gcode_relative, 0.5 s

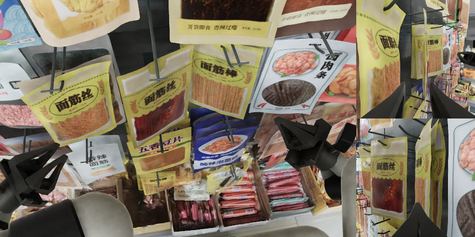R 283 -178 1123, 63 69 35, 74 -68 0, 0. L 283 271 1141, 47 -84 26, -87 -49 0, 29. Camera 19 85 1689, 48 -9 -87, -18 -98 0

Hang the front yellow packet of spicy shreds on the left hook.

T2 G91 G1 X16.6 Y27.3 Z1.9 A2.0 B1.4 C-0.3 S34.3
